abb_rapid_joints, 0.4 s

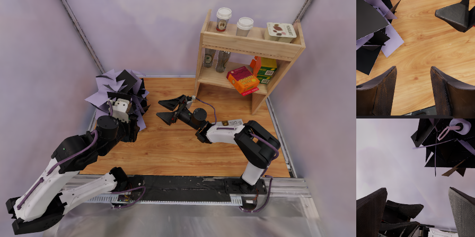R joints 47 103 50 63 -12 102, 295 108 259, 51 84 16, -6 22 -97, 87. L joints -46 43 68 -60 -26 -18, 180 212 294, 83 -23 -52, -26 -97 1, 47. Camera -114 13 855, 51 2 -86, 2 -100 -1
T_ROB_R: MoveAbsJ [47.0,103.0,50.1,63.1,-11.9,102.2], vmax, fine, tool0;
T_ROB_R: g_MoveTo 86.6;
T_ROB_L: MoveAbsJ [-46.5,42.8,68.0,-59.7,-26.3,-17.6], vmax, fine, tool0;
T_ROB_L: g_MoveTo 46.6;

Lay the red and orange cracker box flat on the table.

T_ROB_R: MoveAbsJ [46.5,104.9,49.4,62.6,-12.0,102.2], vmax, fine, tool0;
T_ROB_R: g_MoveTo 87.7;
T_ROB_L: g_MoveTo 46.9;
